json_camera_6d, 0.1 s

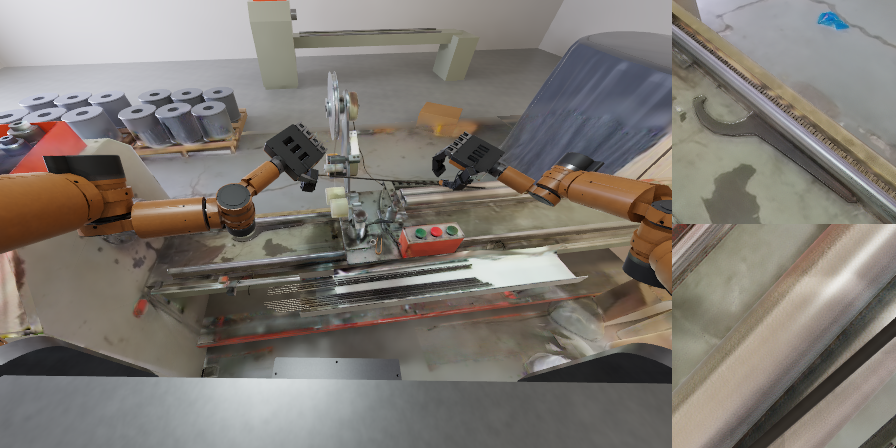R 395 -180 871, -20 48 85, 14 87 -46, 30, tips -96 -79 144, -91 -106 143, -67 -125 145, -37 -90 42, -19 -109 34. L -103 -178 789, -21 36 91, 2 -93 37, 6, tips -97 84 138, -79 90 137, -51 100 132, -36 90 43, -18 109 35. Base. Head 0 50. Camera 853, 0 -65 -76
{"right": {"position": [0.395, -0.180, 0.871], "rotation": [0.969, -0.029, 0.247, 0.144, 0.874, -0.464], "gripper": 0.030, "thumb": [-0.096, -0.079, 0.144], "index": [-0.091, -0.106, 0.143], "middle": [-0.067, -0.125, 0.145], "ring": [-0.037, -0.090, 0.042], "little": [-0.019, -0.109, 0.034]}, "left": {"position": [-0.103, -0.178, 0.789], "rotation": [-0.977, -0.095, -0.189, 0.019, -0.929, 0.370], "gripper": 0.006, "thumb": [-0.097, 0.084, 0.138], "index": [-0.079, 0.090, 0.137], "middle": [-0.051, 0.100, 0.132], "ring": [-0.036, 0.090, 0.043], "little": [-0.018, 0.109, 0.035]}, "base": [0.000, 0.000, 0.000], "head": [0.001, 0.872]}

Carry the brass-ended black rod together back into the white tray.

{"right": {"position": [0.395, -0.173, 0.880], "rotation": [0.969, -0.028, 0.247, 0.144, 0.874, -0.464], "gripper": 0.030, "thumb": [-0.096, -0.079, 0.144], "index": [-0.091, -0.106, 0.143], "middle": [-0.067, -0.124, 0.145], "ring": [-0.038, -0.091, 0.042], "little": [-0.019, -0.109, 0.034]}, "left": {"position": [-0.103, -0.178, 0.789], "rotation": [-0.977, -0.095, -0.189, 0.019, -0.929, 0.370], "gripper": 0.006, "thumb": [-0.097, 0.084, 0.138], "index": [-0.079, 0.090, 0.137], "middle": [-0.051, 0.100, 0.132], "ring": [-0.037, 0.091, 0.043], "little": [-0.018, 0.109, 0.035]}, "base": [0.000, 0.000, 0.000], "head": [0.000, 0.870]}
